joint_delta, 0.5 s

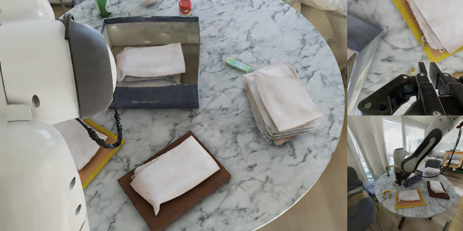R joints -6 28 29 -115 -29 145 17, 587 229 94, 12 -1 -99, -41 91 -6, 14. Camera -10 -192 869, 55 10 -83, 5 -99 -9

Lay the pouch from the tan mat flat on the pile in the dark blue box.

R513530480502471521514501
